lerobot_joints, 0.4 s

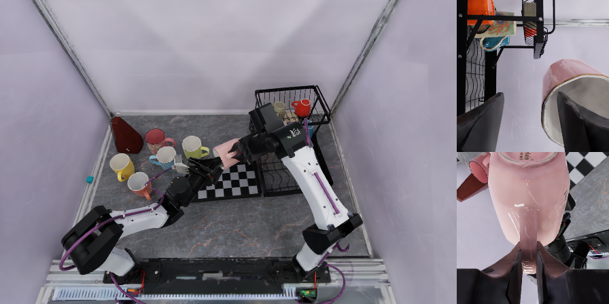R joints 29 98 120 -79 -8 90, 313 -60 327, 40 39 -83, -73 -42 -55, 14. L joints -45 89 37 52 -14 -90, 334 -13 223, 86 -51 -1, 2 1 100, 58. Camera -94 -40 981, 53 0 -85, 0 -100 0
{"right_j1.pos": 28.8, "right_j2.pos": 98.5, "right_j3.pos": 120.2, "right_j4.pos": -78.9, "right_j5.pos": -8.2, "right_j6.pos": 89.7, "right_grip.pos": 16, "left_j1.pos": -44.8, "left_j2.pos": 88.9, "left_j3.pos": 36.8, "left_j4.pos": 51.9, "left_j5.pos": -13.9, "left_j6.pos": -90.1, "left_grip.pos": 66}

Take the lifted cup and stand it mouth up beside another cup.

{"right_j1.pos": 28.7, "right_j2.pos": 98.5, "right_j3.pos": 120.0, "right_j4.pos": -78.7, "right_j5.pos": -8.0, "right_j6.pos": 89.5, "right_grip.pos": 0, "left_j1.pos": -44.8, "left_j2.pos": 89.1, "left_j3.pos": 38.6, "left_j4.pos": 52.2, "left_j5.pos": -13.8, "left_j6.pos": -90.1, "left_grip.pos": 30}
